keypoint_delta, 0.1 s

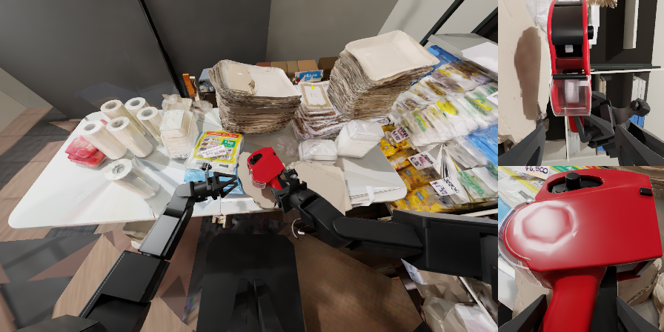R 109 473 194, -44 58 69, 84 1 54, 52. L -51 469 209, 96 0 29, 0 -100 -1, 56. Base. Camera 652, 1 86 51, 100 -1 0

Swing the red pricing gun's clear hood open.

R495500502531502517463501475 L504500501499496499499505500 B500500500
